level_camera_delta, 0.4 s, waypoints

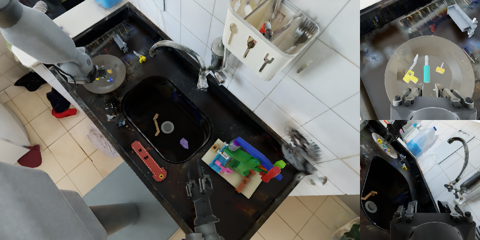R 50 748 113, -15 18 97, 58 -78 23, 46. L -360 865 528, -8 90 43, 99 0 17, 28. Camera 1080, 0 94 34, 100 0 0

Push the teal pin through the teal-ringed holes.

R500500500500500500501 L488533540494499500501
